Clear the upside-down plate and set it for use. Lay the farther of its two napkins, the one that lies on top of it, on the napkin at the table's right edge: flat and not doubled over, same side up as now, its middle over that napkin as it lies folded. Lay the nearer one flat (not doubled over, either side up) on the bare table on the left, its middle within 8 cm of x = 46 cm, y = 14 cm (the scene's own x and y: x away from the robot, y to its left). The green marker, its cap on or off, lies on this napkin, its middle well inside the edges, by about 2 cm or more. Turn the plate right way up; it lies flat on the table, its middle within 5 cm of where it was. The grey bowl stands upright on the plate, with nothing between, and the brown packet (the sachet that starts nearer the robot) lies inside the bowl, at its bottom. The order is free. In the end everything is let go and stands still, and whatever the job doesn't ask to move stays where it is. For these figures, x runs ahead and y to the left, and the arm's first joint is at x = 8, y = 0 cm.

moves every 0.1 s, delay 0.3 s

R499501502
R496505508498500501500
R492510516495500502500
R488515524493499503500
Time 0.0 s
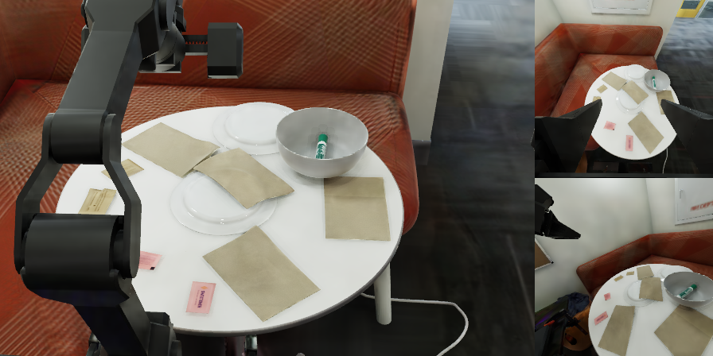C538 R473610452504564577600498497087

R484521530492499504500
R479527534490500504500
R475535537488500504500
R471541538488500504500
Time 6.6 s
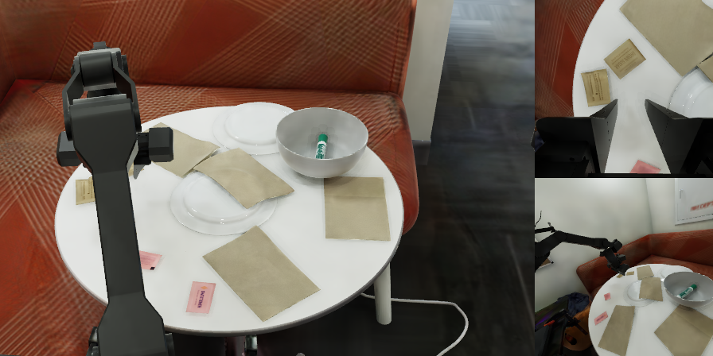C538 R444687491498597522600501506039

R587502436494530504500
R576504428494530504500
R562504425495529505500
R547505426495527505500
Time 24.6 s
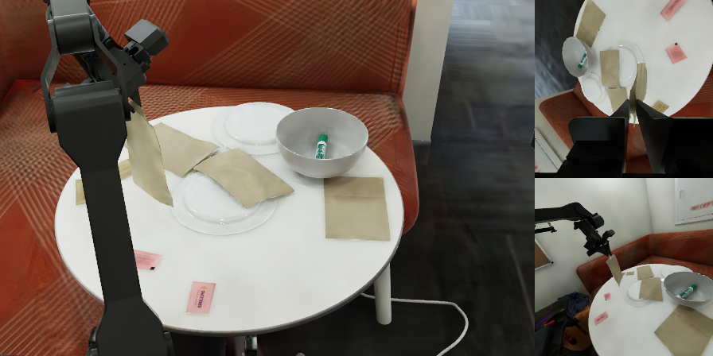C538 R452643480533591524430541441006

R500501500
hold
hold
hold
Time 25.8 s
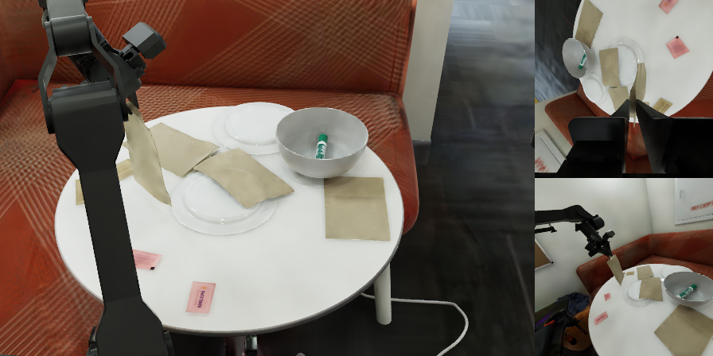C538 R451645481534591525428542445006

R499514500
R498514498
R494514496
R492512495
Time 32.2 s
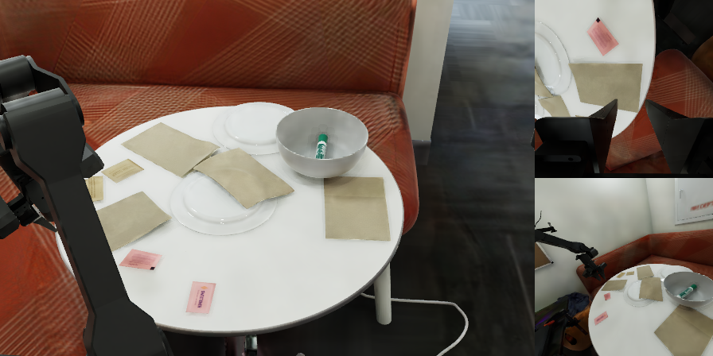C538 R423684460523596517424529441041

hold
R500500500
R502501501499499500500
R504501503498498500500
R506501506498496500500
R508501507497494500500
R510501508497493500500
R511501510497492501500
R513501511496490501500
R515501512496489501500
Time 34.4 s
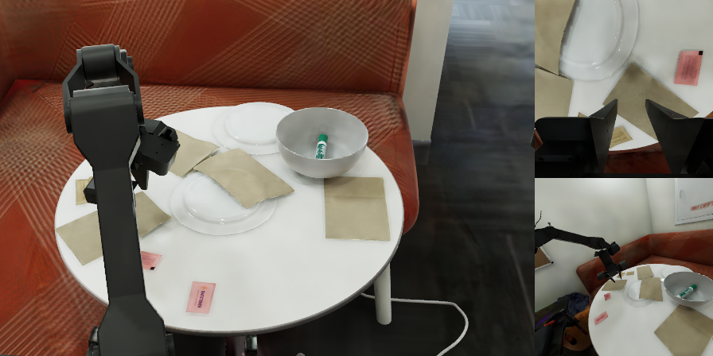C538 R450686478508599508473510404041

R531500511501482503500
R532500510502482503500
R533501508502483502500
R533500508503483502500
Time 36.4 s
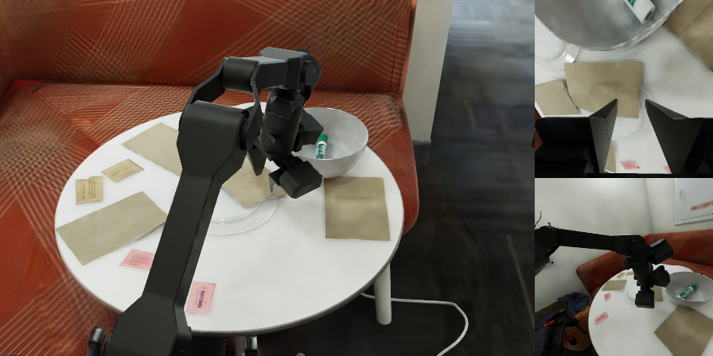C538 R502686488484597519560525424041

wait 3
R500504501
R500509501
R501512500500501500500
R500511500
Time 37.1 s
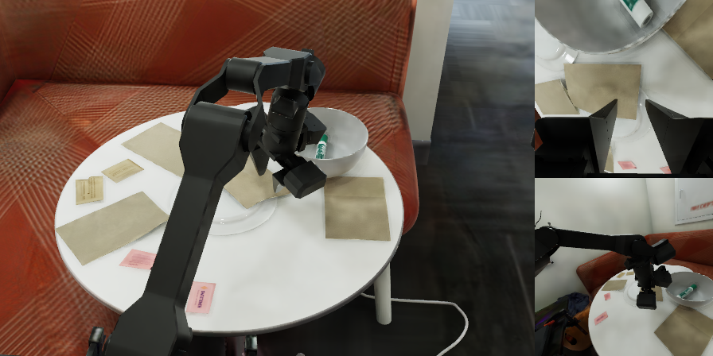C538 R503686488484597519561525425041

R500510500
R500509500
R500508500
R500508499
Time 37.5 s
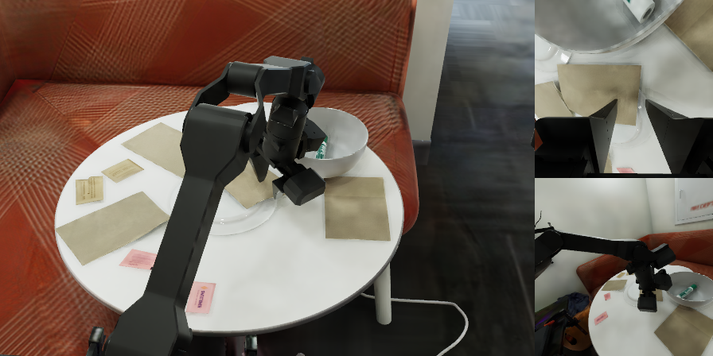C538 R503690488484597519561525425041

R499505500500500501486
R498503501500500501486
R498501502500500500485
R498502501500500500489
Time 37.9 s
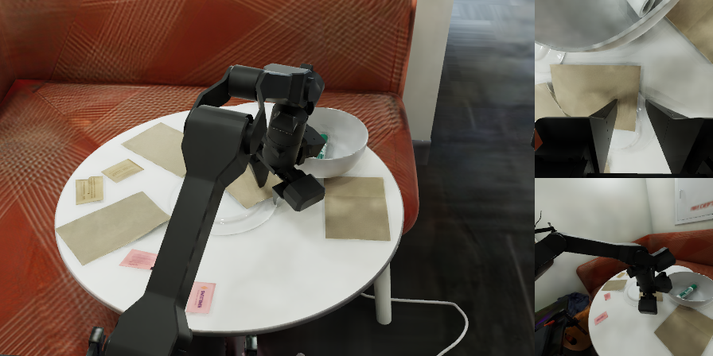C538 R503693488484597520561525425034

R498502501500500500482
R499501501500500500489
R499502500499500500494
R499500501500500500494
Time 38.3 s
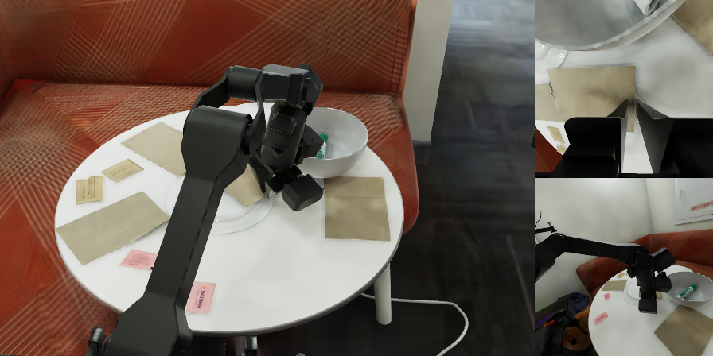C538 R502694489484597520561526425009

R500495499500500500494
R500490499
R500487499
R500486500
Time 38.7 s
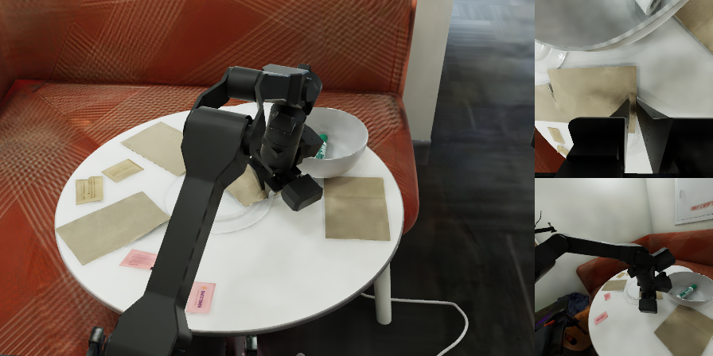C538 R502694489484597520561526425007

R500486499500501500494
R500487498500502500494
R500486497501503500494
R500487496501503500494
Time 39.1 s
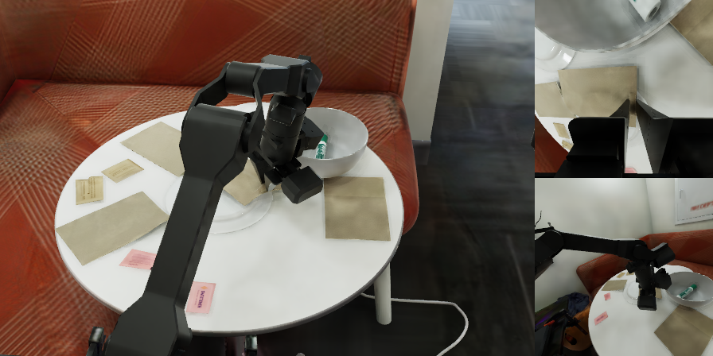C538 R502689489484597520561526425007

R499487495501503501494
R500487495501504501494
R500487495501504501494
R500488495501504501494
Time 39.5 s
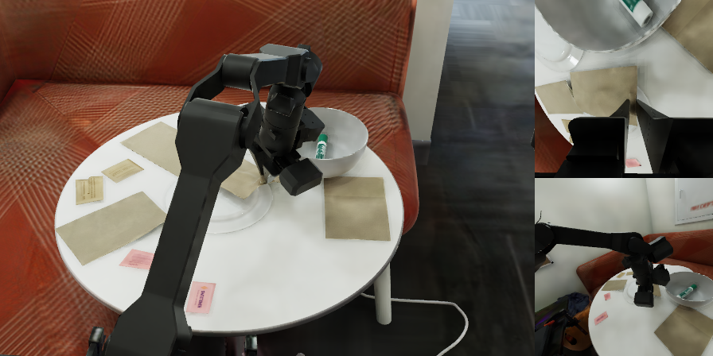C538 R502684488484596521558526423006

R500487495501504501494
R500487495501504500494
R499488495501504500494
R499488495501504501494
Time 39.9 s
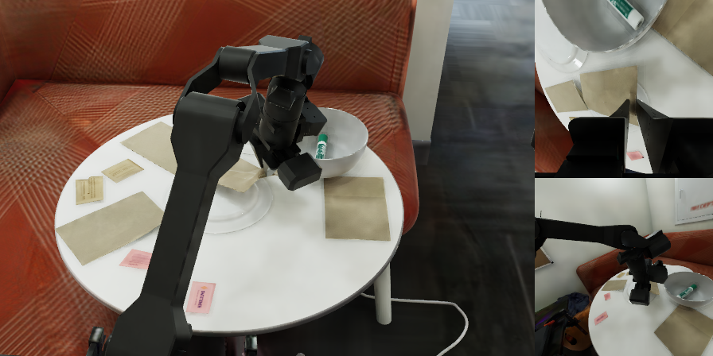C538 R502678486484596523553528420006

R500488495501504501494
R500487494501504501494
R500487494501504501494
R500488495501504501494
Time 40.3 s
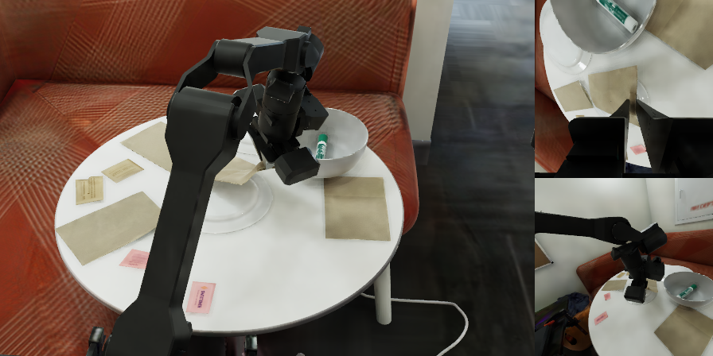C538 R502673484485596525549529418006

R499488495501504500494
R499488495501504500494
R500487494501504501494
R501487495501504501494
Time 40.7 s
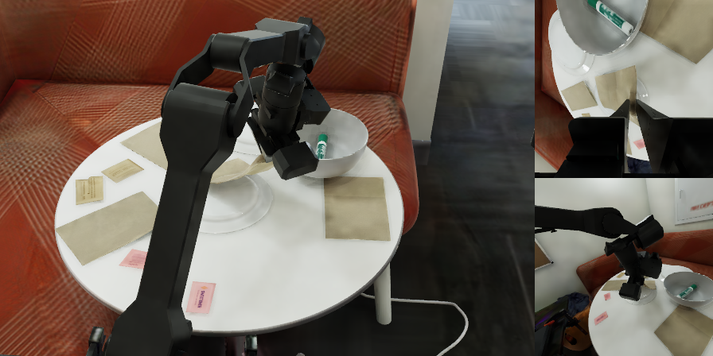C538 R502668482486595528544531416006

R500488494501504501494
R499488494501504501494
R500493496
R500498499
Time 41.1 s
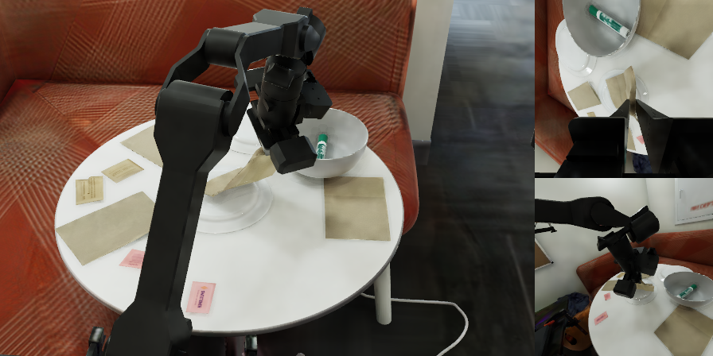C538 R502663480487595530539533414006

hold
hold
hold
hold
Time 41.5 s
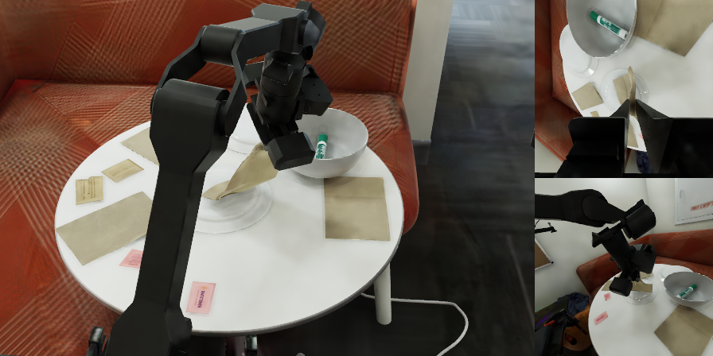C538 R502661479487594531536533413006

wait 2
R510495504503502500494
R538484515510507500494
R570471522517512498494
R588463519521515497494
R584464511519513496494
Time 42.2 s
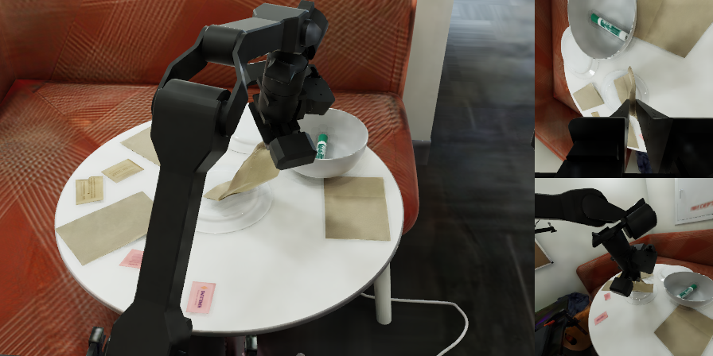C538 R505660481487593534534536413006

R559475503513509497494
R525489501505503499494
R504499501
hold
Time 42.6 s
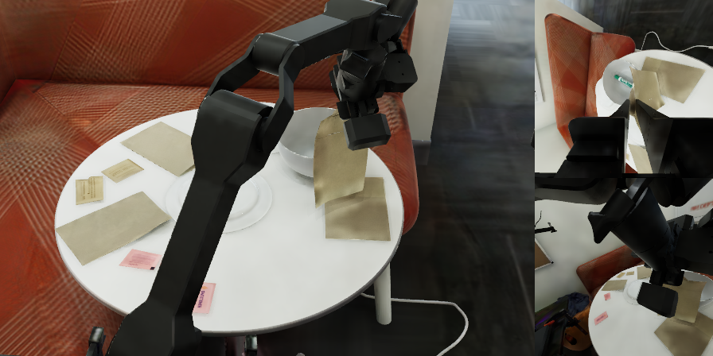C538 R537647487500582557520556420006

hold
hold
hold
hold
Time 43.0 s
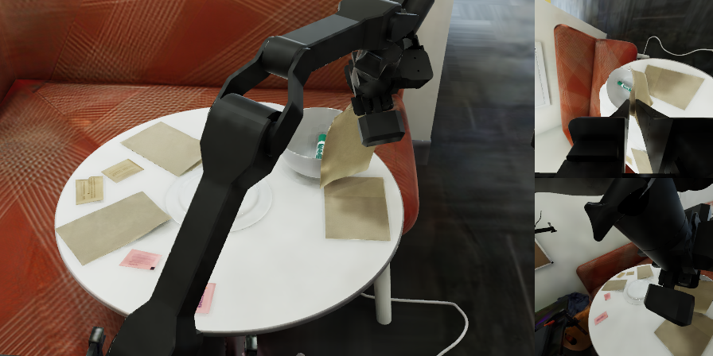C538 R540646488500580559519558421006

hold
hold
hold
hold
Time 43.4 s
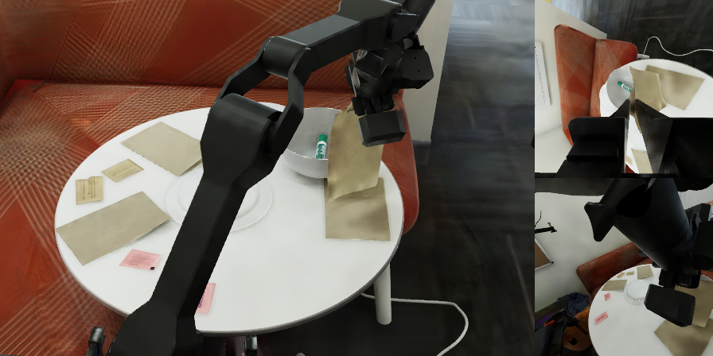C538 R540646488500580559519558421006

R499503504501500500494
R499506509502500499494
R498508511
R498509512501500500494
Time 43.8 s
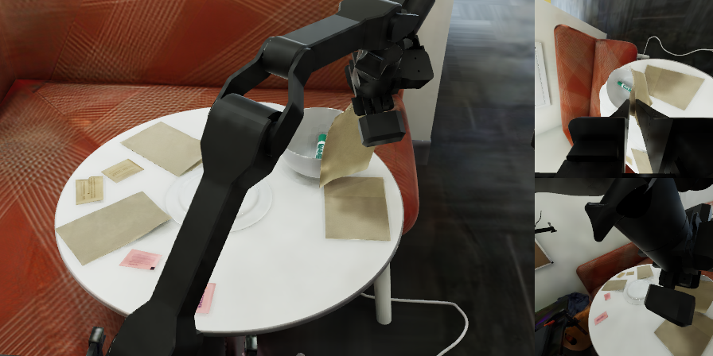C538 R540646488500580560519558421006

R500510509
R499511507
R500513501498501501494
R500514498496500502494
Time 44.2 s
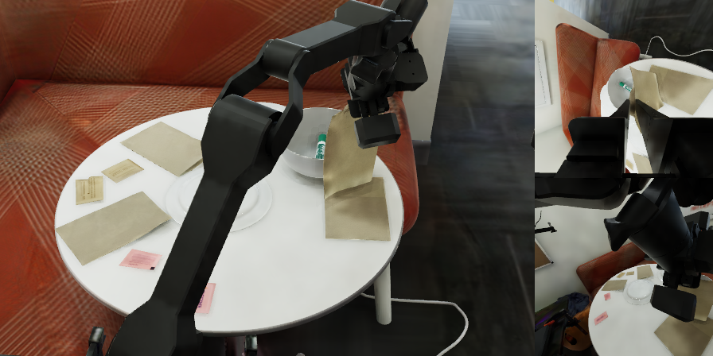C538 R539649492500579561520560422006

R501512493495500503494
R503510489495500502494
R503507487495500502494
R502506487495500501494
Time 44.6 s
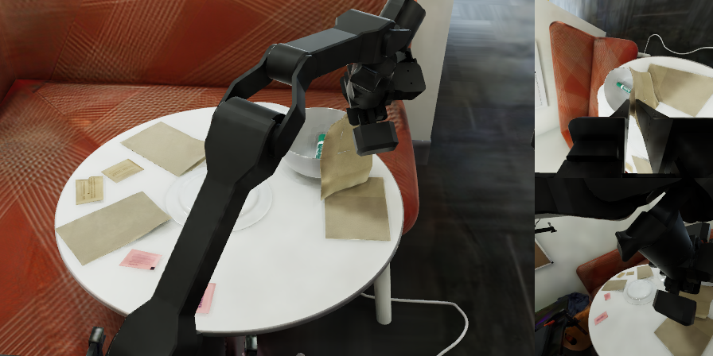C538 R539654493499581558518558420006

R502505486495500501494
R502505486495501501494
R502505487495500502494
R502507487495500502494
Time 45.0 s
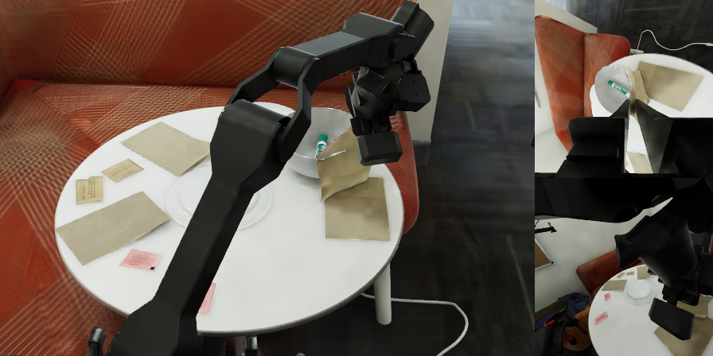C538 R540657488497585553517552417006

R502507487495500501494
R501508487495500502494
R502507487496500501494
R503507487496500501494
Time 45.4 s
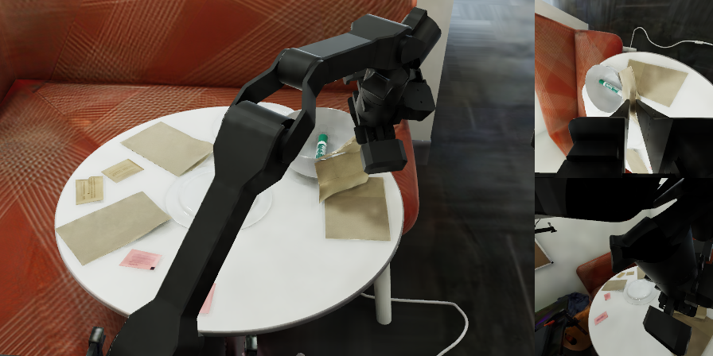C538 R541659482495588547516547413006

R502509488497500501494
R503508488497501500494
R502510489
R502509489498500500494
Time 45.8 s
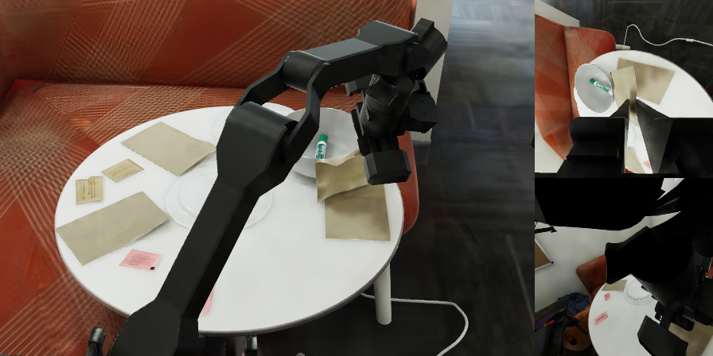C538 R542662477494591542515542411006

R502509490
R502510490498500500494
R501510491
R501510491498500500494
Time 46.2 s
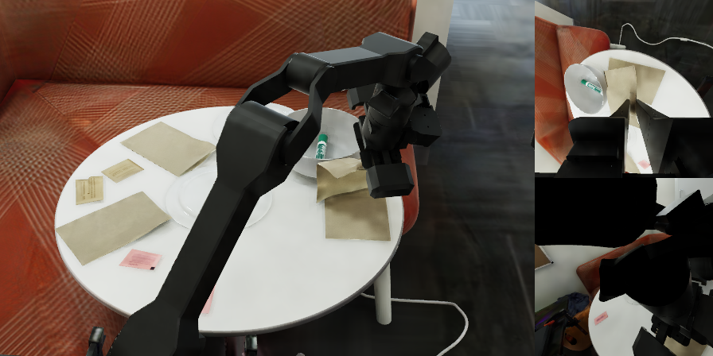C538 R542666473494592539514539409006

R502511491
R502511491
R502512492498500499494
R502511492
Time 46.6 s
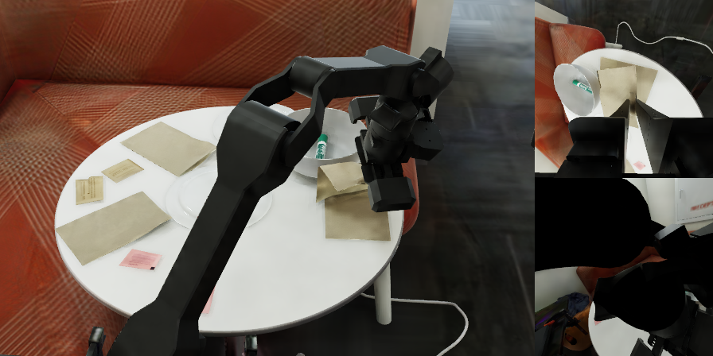C538 R543670469493593537514537408006

R502512492
R502513493498500500494
R502513493
R501513495
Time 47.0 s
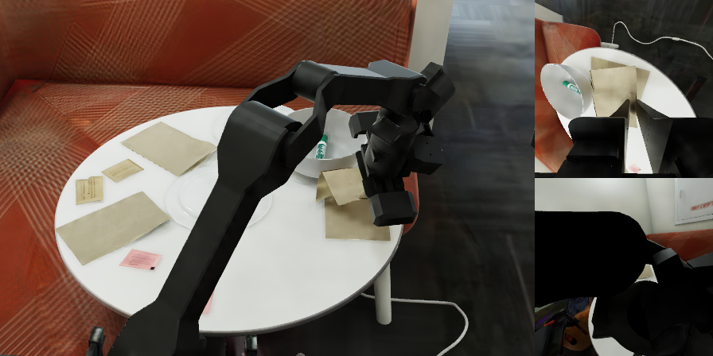C538 R544675466494594535515535408006

R501514494498500500494
R502513495
R501514495
R501514496499500499494
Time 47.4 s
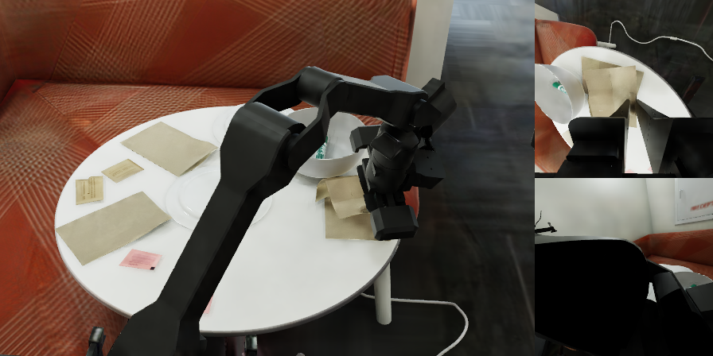C538 R544680463494594533515534407006

R500515496498500499494
R501515496
R501514497498500500494
R500514498
